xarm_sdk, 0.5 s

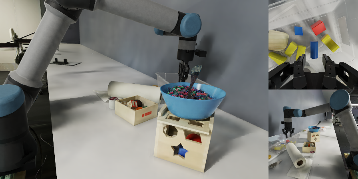R 704 8 129, -1 0 -100, -51 -86 0, 40. Camera 126 -626 350, 43 85 -31, 90 -44 5
arm.set_servo_cartesian([703.5, 8.4, 128.6, 179.9, 0.5, -30.9])
arm.set_gripper_position(396)

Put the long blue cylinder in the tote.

arm.set_servo_cartesian([713.4, 17.8, 234.3, 180.1, -0.2, -30.9])
arm.set_gripper_position(849)
